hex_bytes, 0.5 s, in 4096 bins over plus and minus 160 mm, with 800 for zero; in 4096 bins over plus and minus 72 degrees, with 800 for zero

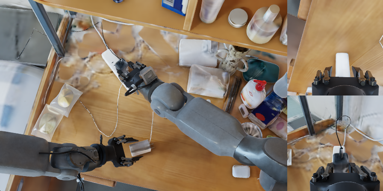R -75 1268 471, -49 66 57, 76 0 65, 38. L -18 1299 189, 68 70 20, -28 0 96, 55. Camera 1332, 0 96 28, 100 0 0

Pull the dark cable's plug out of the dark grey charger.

800800800800800800FFF87289043B818842839831
